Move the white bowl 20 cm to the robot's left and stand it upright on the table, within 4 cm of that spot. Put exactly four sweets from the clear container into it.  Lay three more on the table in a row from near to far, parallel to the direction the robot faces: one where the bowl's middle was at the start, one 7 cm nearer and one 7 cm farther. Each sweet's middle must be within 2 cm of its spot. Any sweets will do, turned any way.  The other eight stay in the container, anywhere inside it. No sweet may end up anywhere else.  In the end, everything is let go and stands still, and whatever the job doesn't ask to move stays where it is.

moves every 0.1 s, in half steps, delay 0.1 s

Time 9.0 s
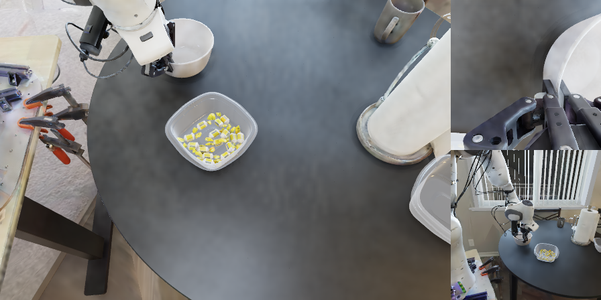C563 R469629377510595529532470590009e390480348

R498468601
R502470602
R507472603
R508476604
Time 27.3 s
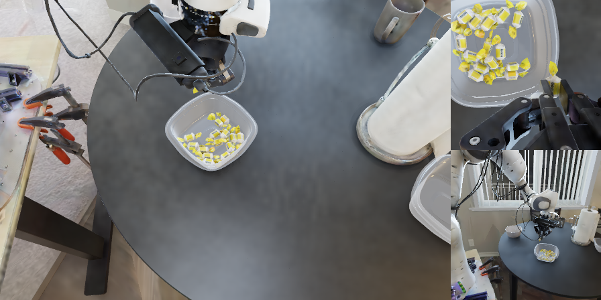C563 R491616354490599510437486577015e399485343

R471496584498502493490
R471494584496502492490
R469492583496502492490
R469492583496500492490
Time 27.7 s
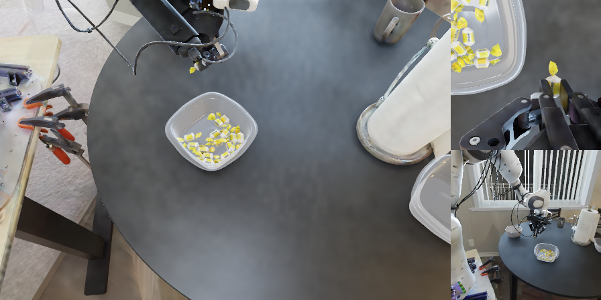C563 R488617368491599508438488577015e397484347

R471492584499500492490
R472492583499500492490
R472492580499500492490
R472492580498500493490
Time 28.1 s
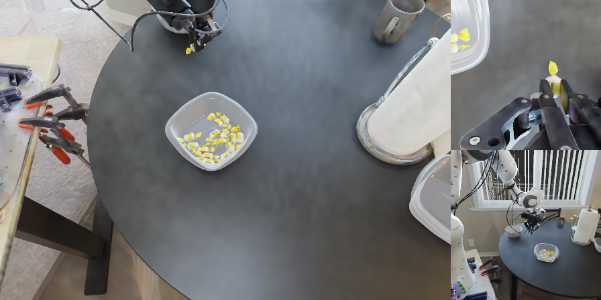C563 R485617381492599506437490577015e396484351

R473492581498502493490
R475492582498502493490
R478492585499500492490
R481492587499500492490
